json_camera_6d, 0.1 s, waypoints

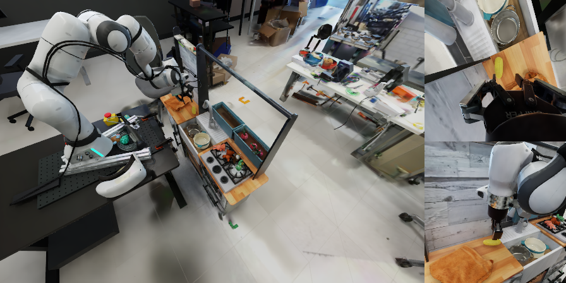R -190 -312 1200, 25 58 78, -96 26 12, 58. Camera 995, -1 -59 -81
{"arm": {"position": [-0.190, -0.312, 1.200], "rotation": [0.129, 0.777, -0.616, -0.959, 0.255, 0.121], "gripper": 0.058}}

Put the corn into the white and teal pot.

{"arm": {"position": [-0.185, -0.315, 1.200], "rotation": [0.142, 0.772, -0.619, -0.953, 0.277, 0.126], "gripper": 0.058}}
